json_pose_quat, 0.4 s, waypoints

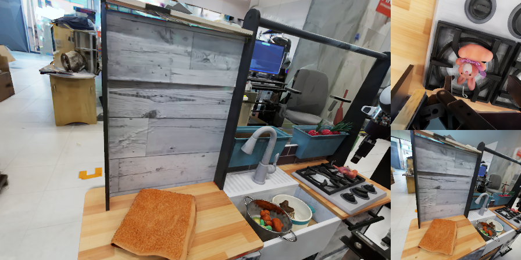R 628 -405 216, 12 1 -99, -38 93 -3, 72. Camera 261 481 514, 84 -38 -38, -35 -92 15
{"arm": {"position": [0.628, -0.405, 0.216], "rotation": [0.062, -0.192, 0.979, -0.006], "gripper": 0.072}}

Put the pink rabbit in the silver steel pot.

{"arm": {"position": [0.642, -0.404, 0.155], "rotation": [0.063, -0.081, 0.995, -0.001]}}
